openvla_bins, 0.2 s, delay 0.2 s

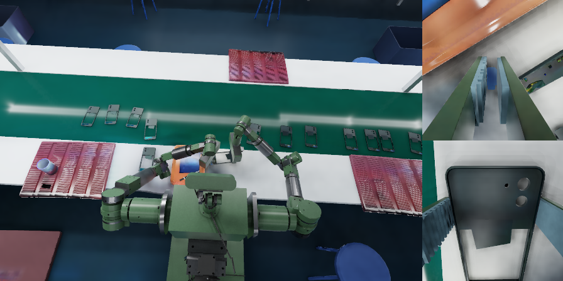R 133 93 1373, -2 50 87, 12 86 -49, 74. L -10 130 1350, -2 50 87, 52 -74 44, 10. Camera 1247, 2 -50 -87

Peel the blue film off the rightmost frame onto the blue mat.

128 128 128 128 128 128 172 123 117 117 127 134 140 17
